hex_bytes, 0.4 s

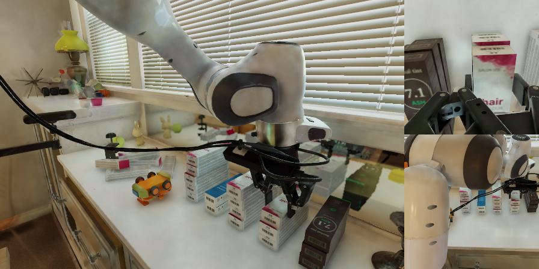R 169 302 437, 11 99 9, -67 1 74, 51. Camera 388, -1 28 96, 100 2 0

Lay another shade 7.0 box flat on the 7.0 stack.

7FB8007757FF80680847F
